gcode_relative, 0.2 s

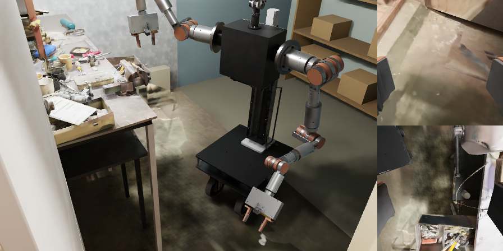R 496 -372 192, 6 17 -98, 95 -32 1, 72. L 657 460 -386, 73 1 -68, 1 -100 0, 72. Base. Head 0 2. Camera 1568 909 788, -61 -56 -56, -68 74 0

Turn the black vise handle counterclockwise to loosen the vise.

T1 G91 G1 X0.0 Y0.0 Z0.0 A0.0 B0.0 C0.0 S71.8
M100 (base) 9.6 3.4 0.3
